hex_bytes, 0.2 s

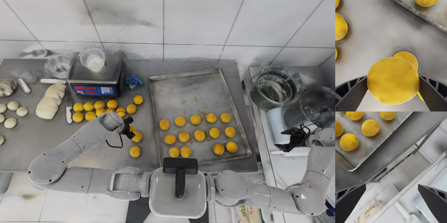R 671 980 263, -33 90 29, 65 0 76, 89. L -225 1037 331, 17 98 15, 68 -1 -73, 76. Camera 1135, 1 91 41, 100 -1 0

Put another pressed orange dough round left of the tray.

8008008008008008000056957168FC80C7F17F72D4
